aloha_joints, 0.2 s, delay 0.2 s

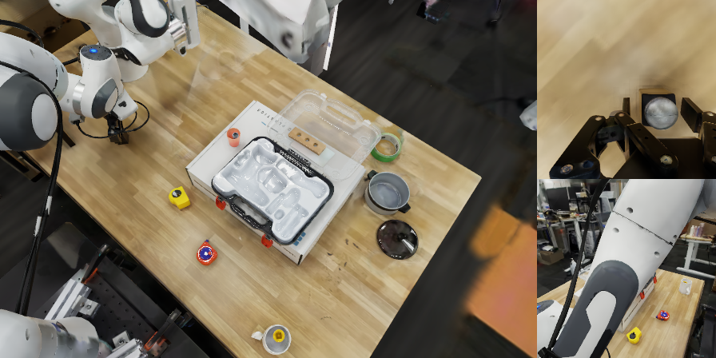R joints 33 53 8 -96 11 147 72, 475 445 44, -15 14 -98, 70 72 0, 62. Camera 269 -351 1001, 36 28 -89, 62 -78 1
[0.583, 0.933, 0.132, -1.667, 0.192, 2.563, 1.261, 0.70]

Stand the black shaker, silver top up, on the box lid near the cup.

[0.583, 0.933, 0.132, -1.667, 0.192, 2.562, 1.261, 0.21]
